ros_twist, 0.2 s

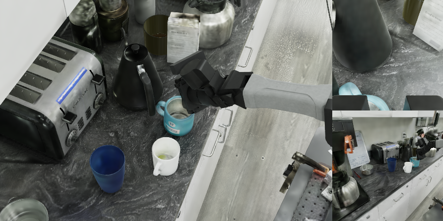R 531 -18 60, 67 -32 -67, -42 -91 1, 11. Camera 194 686 1072, 30 -52 -80, -86 -51 1

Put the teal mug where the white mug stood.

twist: {linear: {x: 0.000, y: -0.001, z: -0.002}, angular: {x: 0.00, y: 0.00, z: 0.00}}
gripper: {position: 0.000}
